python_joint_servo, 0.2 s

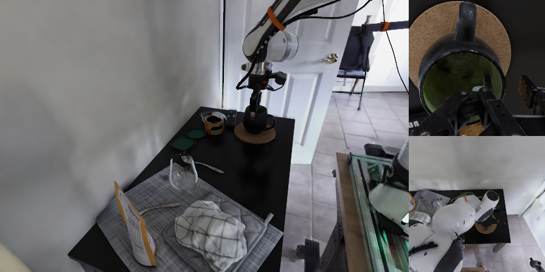R joints -30 17 -2 -128 14 140 -45, 453 -258 108, 0 17 -99, -3 99 17, 39. Camera 313 567 545, 34 -77 -54, -92 -38 -3
arm.servo_j([-0.526, 0.294, -0.038, -2.240, 0.242, 2.445, -0.792])
arm.gripper.move(0.039)

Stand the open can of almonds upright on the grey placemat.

arm.servo_j([-0.486, 0.216, -0.060, -2.190, 0.178, 2.337, -0.642])
arm.gripper.move(0.040)
